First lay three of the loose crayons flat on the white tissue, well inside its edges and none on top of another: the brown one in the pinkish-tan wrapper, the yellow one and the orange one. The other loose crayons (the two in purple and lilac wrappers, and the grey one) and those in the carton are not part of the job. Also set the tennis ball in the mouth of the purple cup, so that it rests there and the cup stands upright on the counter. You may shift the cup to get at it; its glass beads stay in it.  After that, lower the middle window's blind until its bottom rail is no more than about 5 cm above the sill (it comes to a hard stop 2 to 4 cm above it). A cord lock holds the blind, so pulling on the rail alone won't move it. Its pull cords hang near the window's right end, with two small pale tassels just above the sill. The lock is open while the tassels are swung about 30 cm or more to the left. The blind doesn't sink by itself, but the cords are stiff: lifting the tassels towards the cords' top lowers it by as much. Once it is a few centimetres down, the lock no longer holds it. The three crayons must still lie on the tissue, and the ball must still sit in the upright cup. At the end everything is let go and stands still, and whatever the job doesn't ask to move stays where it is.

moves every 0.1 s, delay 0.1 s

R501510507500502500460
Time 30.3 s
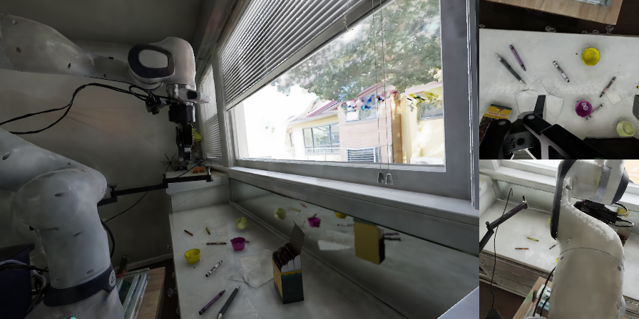C503 R458507402492599506456491589088e359450341

R503520513499504501460
R506541528498509502460
R508558540498512502460
R510570548497515503467
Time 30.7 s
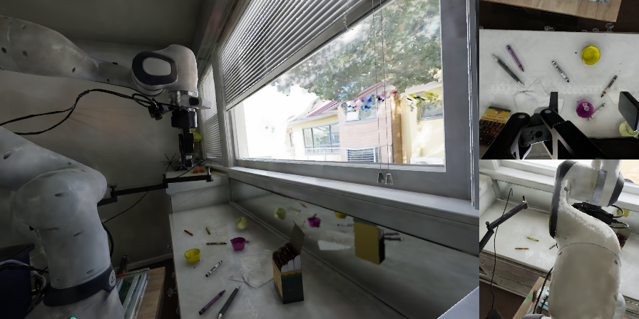C503 R459513406492599506460491591060e361448343

R511575550497516504477
R512576551497517504487
R512575551497517505500
R513575551497517505500
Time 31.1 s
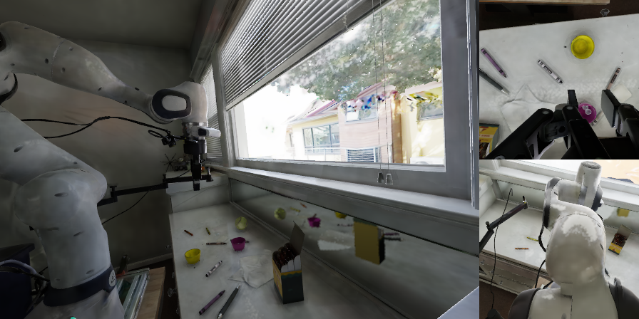C503 R461534420491599504473493596031e371441351

R513575552498518505500
R514575553498518505500
R513575554498518506500
R514574557498517506500
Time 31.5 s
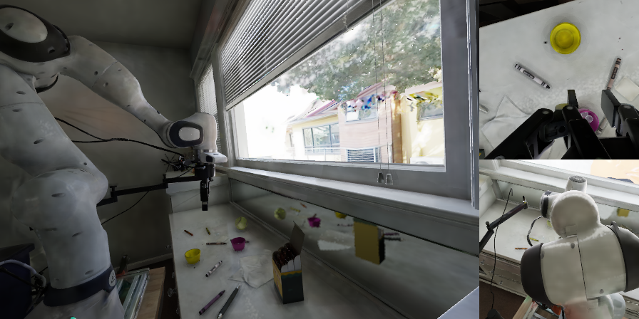C503 R464557433489599503489496599031e391435363

R515575558498517506500
R515570555498516506500
R514565552499515506500
R512550542499512505500
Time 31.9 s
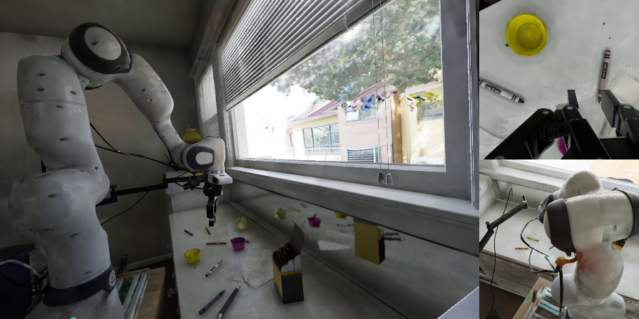C503 R466575445487599502503499600031e414436374

R510536533500509504500
R508520522500506502500
R506508514500504500500
R505501509
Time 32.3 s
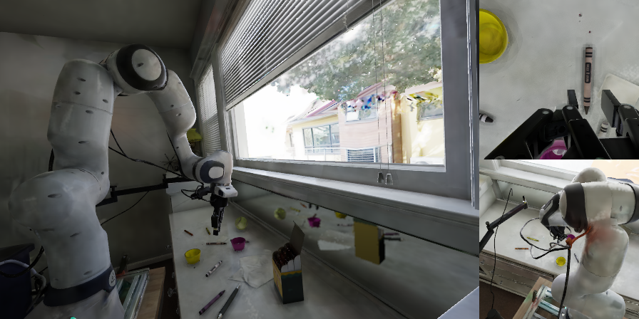C503 R468589455482598503512499599031e434443381

R504498506
R503497504
R503498503
R503498502
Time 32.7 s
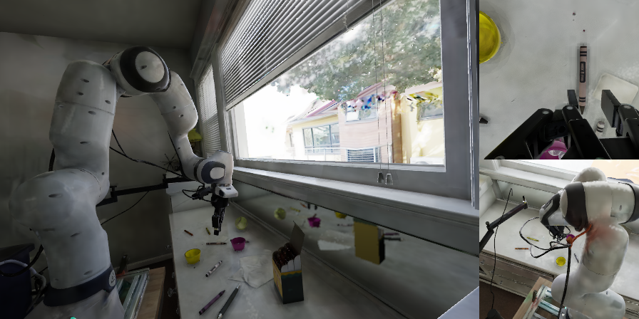C503 R469589456482598503514499599031e436443382

R502499501
hold
hold
hold
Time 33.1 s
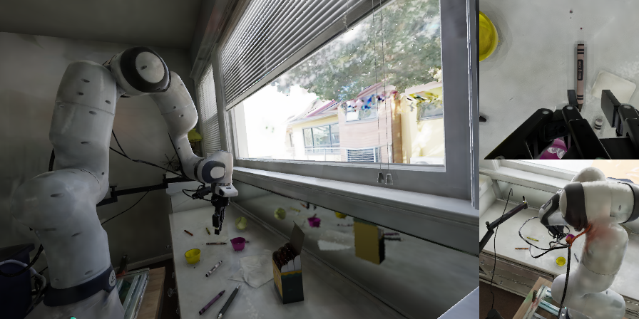C503 R469589457483599503514499599031e436444382

hold
R491510501
R483520502
R477532502500499501500
R474541501
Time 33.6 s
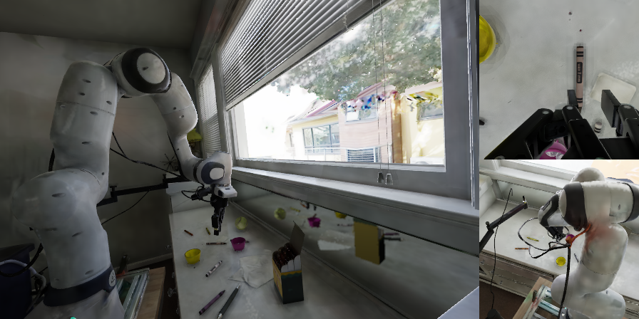C503 R468591457484599503514499599031e436444383

R480536500
R488528500
R494517500
R498508500
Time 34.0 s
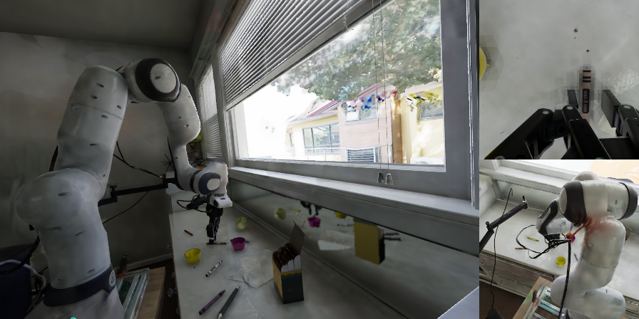C503 R462600457483598502513500599031e440448387

R499503500
hold
hold
hold
R499501500500500500468
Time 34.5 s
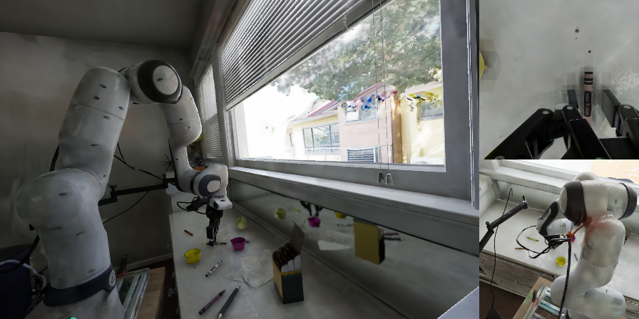C503 R462601457483598503513500599031e441449387

R499501500500500500468
R500501500500500500471
R500501500500500500481
R500501499500500500491
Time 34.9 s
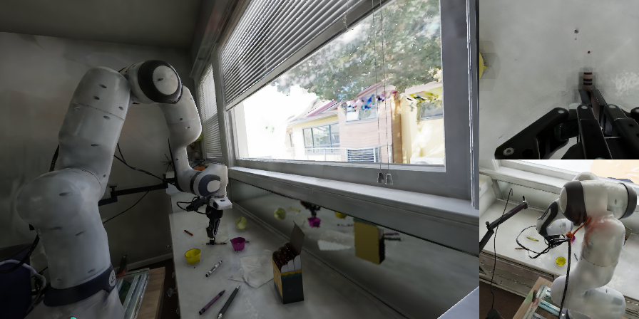C503 R462601458483598503513500599008e441448387

R500501499500500500493
R500501499500500500493
R500501499500500500493
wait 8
R501490499500503500493
R502480499500506500493
R510462494500518500493
R518444488500529500493
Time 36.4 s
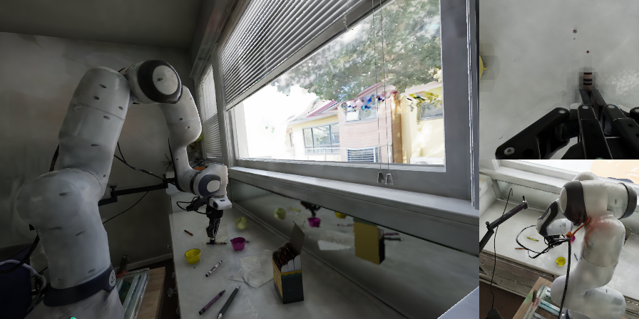C503 R462601458483598503517500599007e440448387

R529441475499537500493
R535443463498540500493
R540458454498542500493
R542471450499543501493
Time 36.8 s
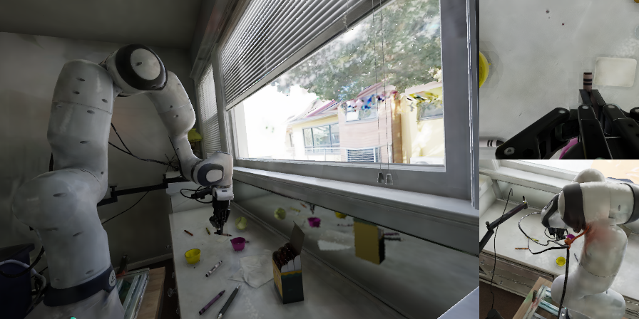C503 R473588453486598510551498586007e433442381

R543482449499543502493
R543487451500543502493
R545489454500543501493
R546490457501543501493
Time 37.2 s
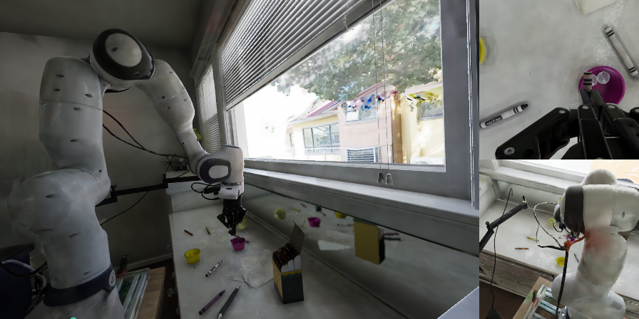C503 R486585440490599513580500561007e429439375

R546491459501543500493
R546492460501543500493
R547502461501538501493
R548514462502532501493
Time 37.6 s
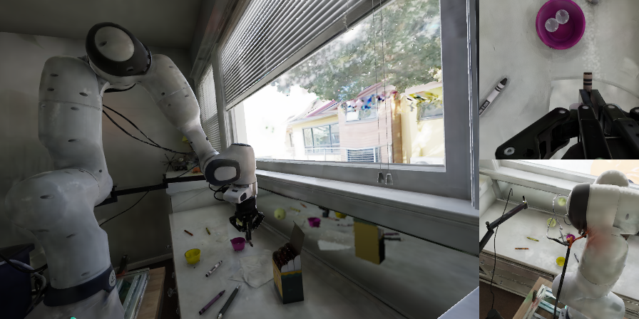C503 R504584424499599516599499516007e432440372

R540531472502520501493
R531545482502511502493
R519545496502505502493
R512538505502502502493
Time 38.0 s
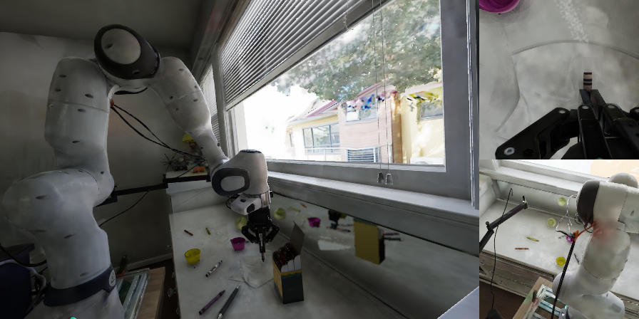C503 R514592412503599516600498494007e440443371

R508524508
R507511508
R507502508
R506497507
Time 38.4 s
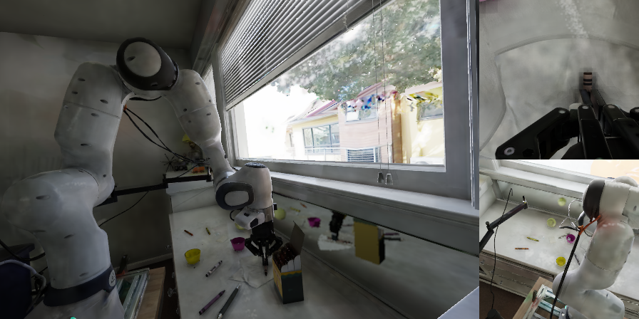C503 R515601412502599516600499492007e449448373

R505497507
R504497506
R504497506
R502497506
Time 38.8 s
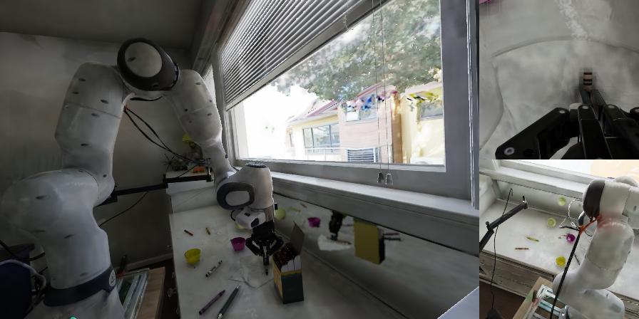C503 R516601413502599516600499492007e449448373

R501498505
R499499503
hold
R498500499
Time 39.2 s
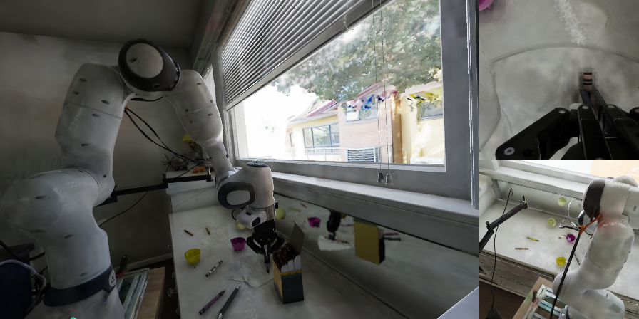C503 R517601414502598517600499493007e449449373

R498499499
R499499499
hold
hold
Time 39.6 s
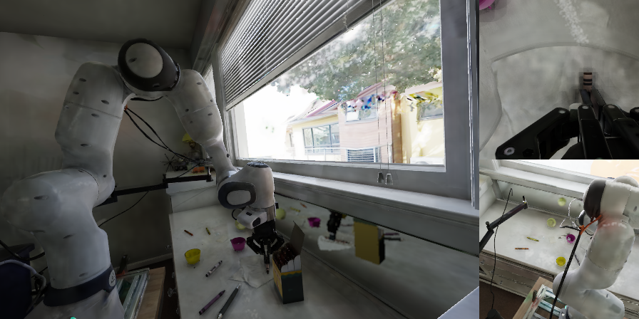C503 R516601414501598517600500493007e449449372

R499499500500500500514
R500499500500500500514
R500499500500500500514
R500499500500500500505
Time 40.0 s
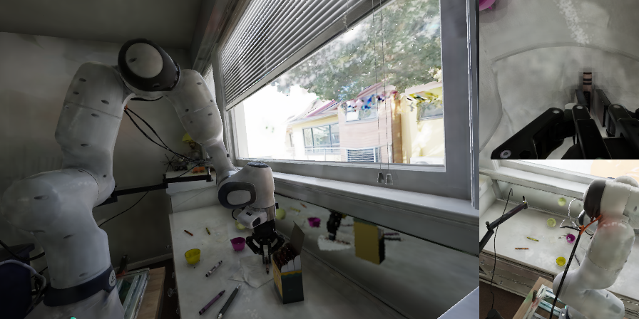C503 R516601414501598517600500493019e449449372

hold
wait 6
R499487499
R499476499500498500500
R492461506502494500510
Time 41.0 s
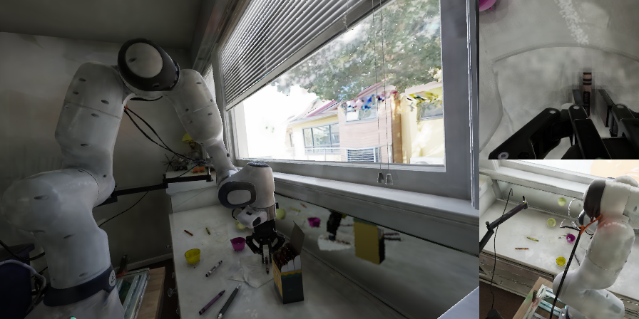C503 R516600414501598517600500493021e448448372

R485450512503491500511
R464457527505488501509
R446469538505485501500
R431485546505484501500
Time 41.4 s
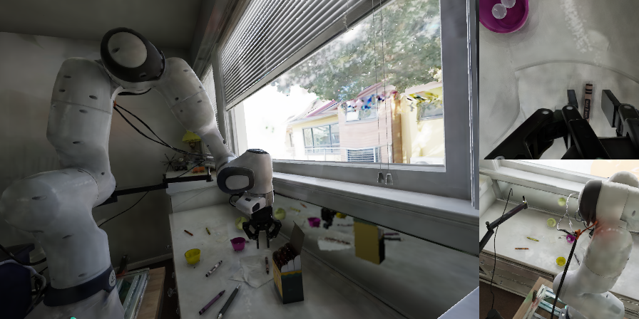C503 R513588421498597522600502502032e440443371

R425497548505483501500
R425502549505483501500
R429504548505483500500
R432504548505484499500
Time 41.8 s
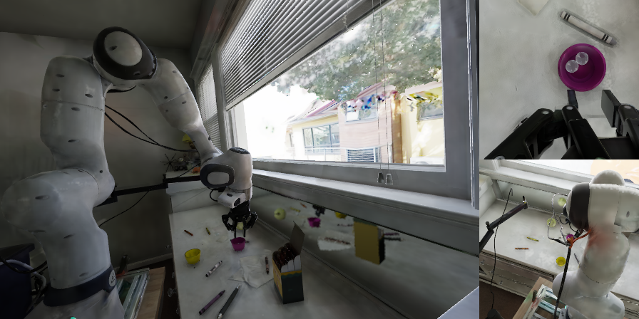C503 R493586436490596527598505518032e433440373

R435505548505484498500
R436505548505484498500
R437506549505484498500
R437507550505484498500
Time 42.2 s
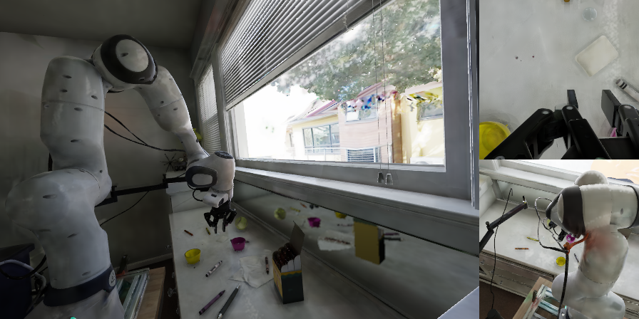C503 R469586455481593532592505538032e429440378

R438510551505485499500
R438511553506485499500
R440512557507485500500
R446512554507486500500
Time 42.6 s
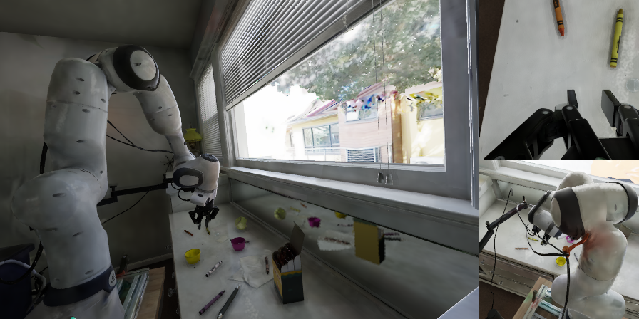C503 R450586468476591533585504553032e427440382

R452512551506488501500
R466511539504492500500
R478511530503495500500
R491510518502497499500
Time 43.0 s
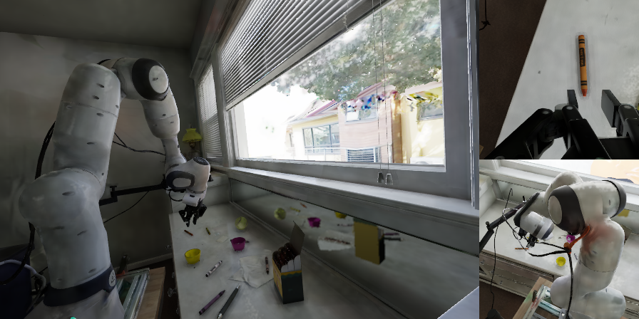C503 R432587483468588534576502565032e431444389

R499509511
R504508506
R505507504
R505507503500501497500
